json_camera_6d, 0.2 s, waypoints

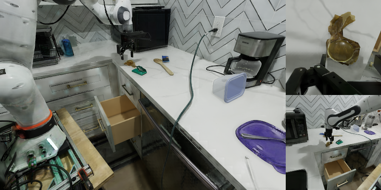R -110 -262 1014, 0 84 54, -75 36 -56, 80. Camera 404, -1 -83 -56
{"arm": {"position": [-0.110, -0.262, 1.014], "rotation": [0.667, 0.405, -0.626, -0.745, 0.364, -0.558], "gripper": 0.080}}

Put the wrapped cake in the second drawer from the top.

{"arm": {"position": [-0.103, -0.265, 1.016], "rotation": [0.664, 0.413, -0.624, -0.748, 0.374, -0.549], "gripper": 0.080}}
